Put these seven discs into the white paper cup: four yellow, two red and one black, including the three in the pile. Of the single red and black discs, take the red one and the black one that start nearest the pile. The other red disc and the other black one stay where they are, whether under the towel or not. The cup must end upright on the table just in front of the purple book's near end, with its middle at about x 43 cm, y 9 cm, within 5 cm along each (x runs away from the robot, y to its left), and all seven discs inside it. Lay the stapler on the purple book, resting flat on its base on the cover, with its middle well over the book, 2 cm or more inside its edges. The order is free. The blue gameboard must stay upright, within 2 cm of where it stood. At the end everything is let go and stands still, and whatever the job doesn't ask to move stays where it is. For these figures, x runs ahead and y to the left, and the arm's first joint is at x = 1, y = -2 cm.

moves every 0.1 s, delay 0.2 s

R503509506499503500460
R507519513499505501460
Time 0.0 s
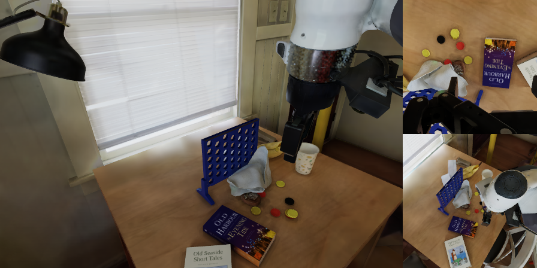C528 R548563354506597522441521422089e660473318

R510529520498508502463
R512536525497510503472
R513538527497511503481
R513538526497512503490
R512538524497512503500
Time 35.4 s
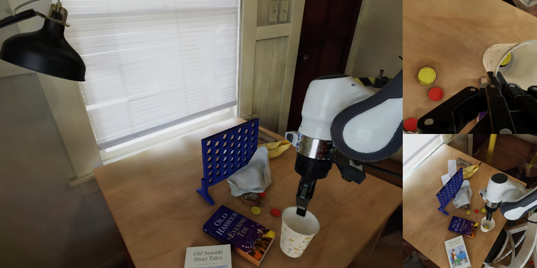C528 R560618359492599487445485418006e642474331

R495511485
R496512489
R497513493
R498513496
R499512497
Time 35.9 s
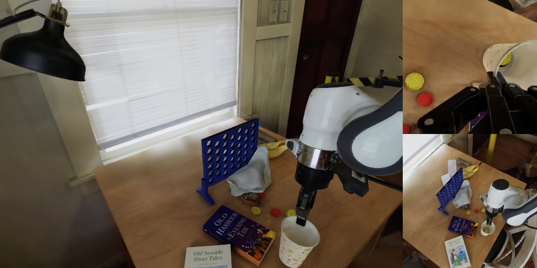C528 R559621355491599487445485418006e641475331

R499512498
R499511498
R499509498
R500506498
R500504499
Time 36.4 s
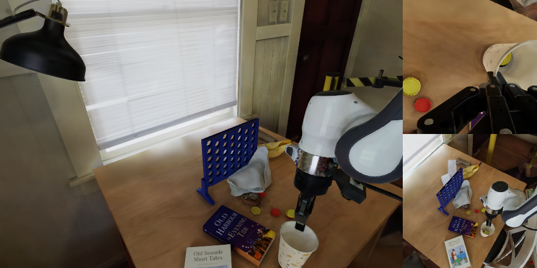C528 R559625355491599487444484419006e638476334

R500503499
R500503499
R500503499
R500503499
R500503499
R500503499
R500503499
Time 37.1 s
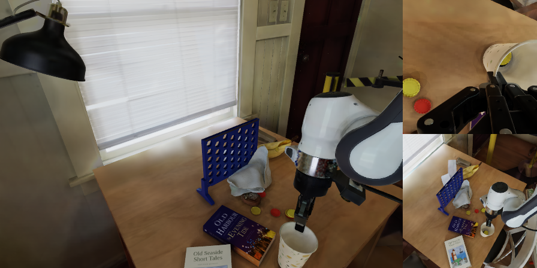C528 R559625355491599487444484419006e637476335

R500503499501499499525
R500503499501499499525
R501491501500500499523
R502477502500500499514
R502461504501500499506
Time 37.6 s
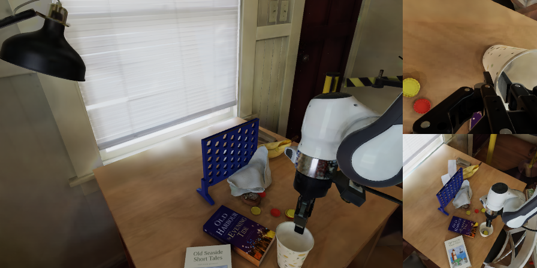C528 R559626354492599488444485418024e638476334

R503446505502500498500
R506455514503500498528
R509469521503500498528
R514491528503500497526
R516508533503500496517
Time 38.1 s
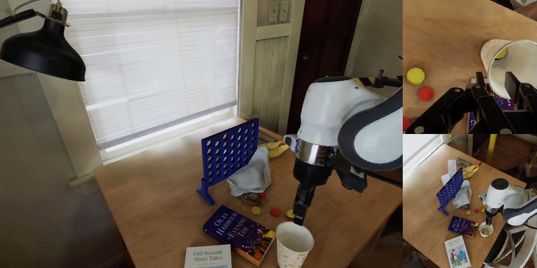C528 R558615357492599490445487418041e643474330

R516519536502500496508
R514524536502501497500
R511527537502501497500
R509527537502500497500
R507527537502500497500
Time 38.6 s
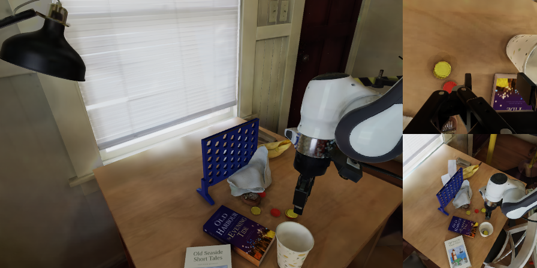C528 R564620369496600494444493417058e642475334

R504525536502500498500
R501518528
R500517523
R499516519501500499500
R500515518
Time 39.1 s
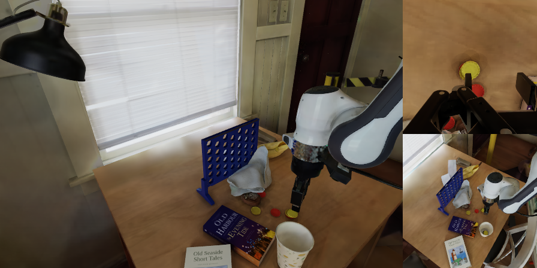C528 R567630379498600497445496417058e636478344

R500514517502501499500
R499509514
R499508511
R498507508
R498507507501500499500
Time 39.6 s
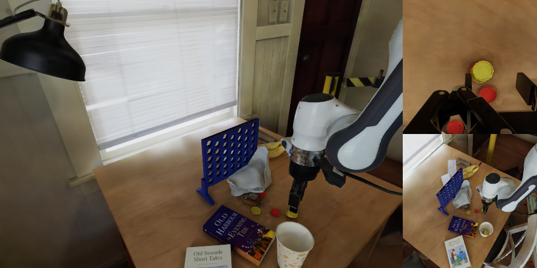C528 R568635383499600498444498417058e633481350

R498508507
R497508507
R497507507502500499500
R497504506
R498501506
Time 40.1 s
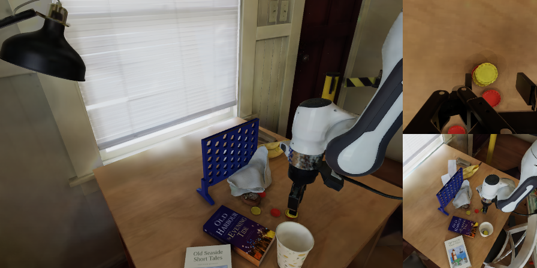C528 R568639384499600499445498417058e631482352

R498499506
R498497506
R498497507
R498497506
R499498505
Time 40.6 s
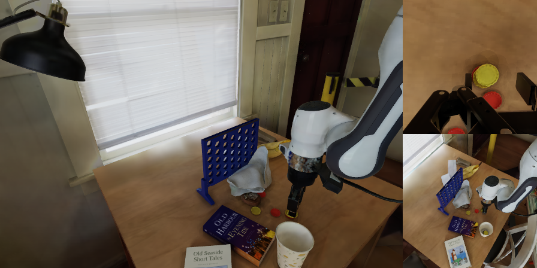C528 R568639384500600499445499417058e630483353

R500498503
hold
hold
hold
hold
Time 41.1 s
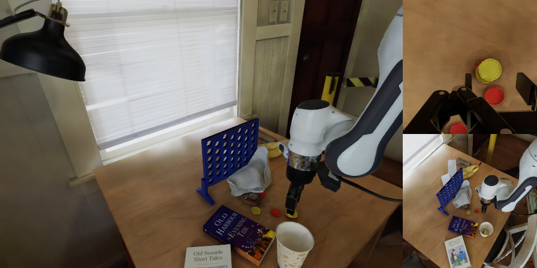C528 R567639385499600500445500417058e629483353

hold
hold
hold
hold
R500507500
R501513500
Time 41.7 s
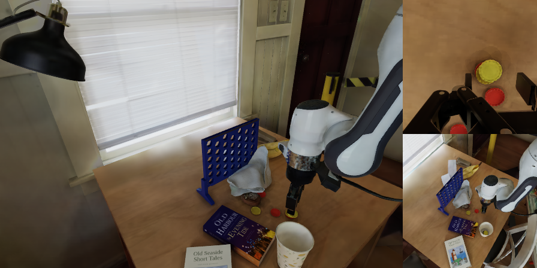C528 R567639385500600500445500417058e629483353

R501518500
R499518500
R497518501
R495516501
R495515502
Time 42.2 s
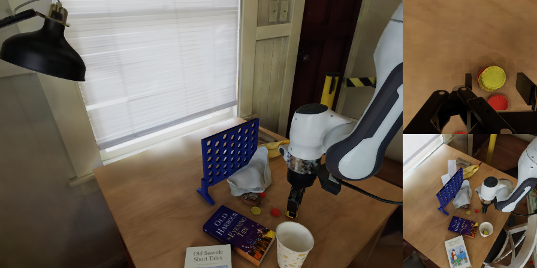C528 R569643385502600500445501417058e627485354

R495514501
R495514501
R495512501
R495509501
R496507501
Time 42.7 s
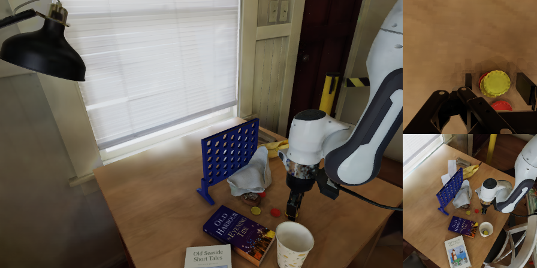C528 R569647385502600500445501417058e625487357

R496505501
R496504501
R496503500
R496503500
R497503500
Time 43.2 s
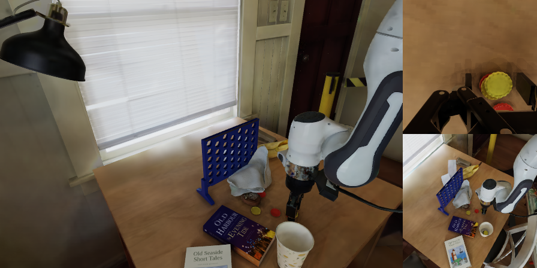C528 R569647386502600500445501417058e624488358

R498502500
R499501500
hold
hold
hold
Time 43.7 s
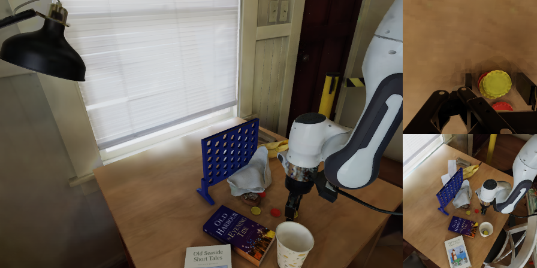C528 R568648386500600500445500417058e623489358

R500499500500500500460
R500499500500500500460
R501499500500500500460
R501499500500500500467
R501487500500500500476
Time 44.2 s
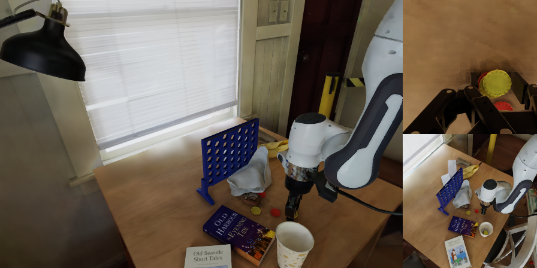C528 R568648386500600500445500417037e624488358

R501474500500500500482
R500453497500500500482
R501435493499500499482
R502427484
R503425475
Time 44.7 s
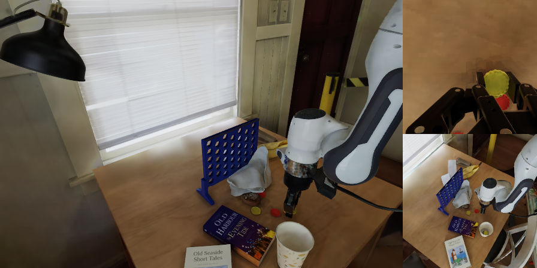C528 R565641386499600500444500417032e628485354

R504438467
R505451463
R503465459
R501475457
R498482455
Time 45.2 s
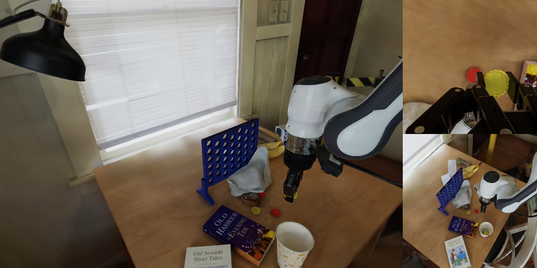C528 R561620378499600501444500417032e638476339

R497487453
R496491453
R496494454
R499495466
R501496470
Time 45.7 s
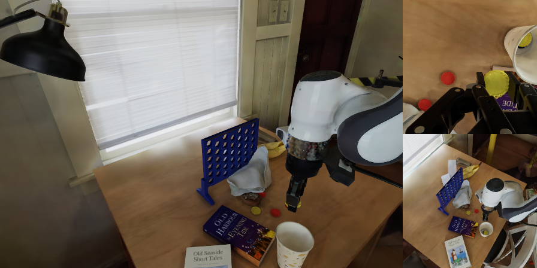C528 R556616362499600501446500416032e641475332

R502497474
R502497475
R502497476
R504497482
R504497484
